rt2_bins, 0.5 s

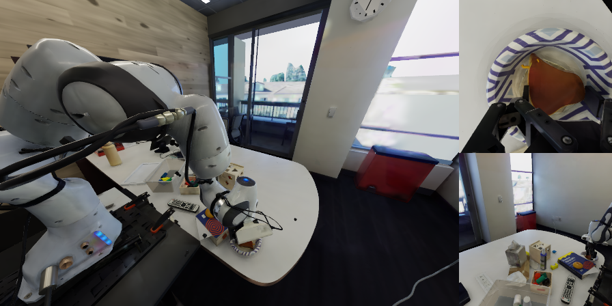R 349 -404 24, 0 -2 -100, -70 71 -2, 73. Camera -1 -538 660, 78 45 -44, 50 -87 -1

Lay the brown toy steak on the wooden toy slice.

0 126 140 138 132 130 127 145
